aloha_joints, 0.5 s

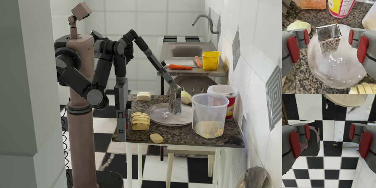R joints -33 72 -115 117 70 -146 -113, 348 -429 141, 3 1 -100, -2 -100 -1, 104. L joints -144 -114 149 -87 0 119 -70, 576 186 195, 61 8 -79, 13 -99 0, 105. Camera 569 -1776 843, -10 93 -34, 99 10 0
[-2.510, -1.982, 2.599, -1.518, -0.005, 2.078, -1.219, 0.99, -0.583, 1.249, -2.013, 2.038, 1.226, -2.554, -1.975, 0.98]

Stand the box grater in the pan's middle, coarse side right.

[-2.479, -1.635, 2.347, -1.934, -0.348, 1.979, -0.681, 1.00, -0.584, 1.243, -2.009, 2.037, 1.224, -2.555, -1.984, 1.00]
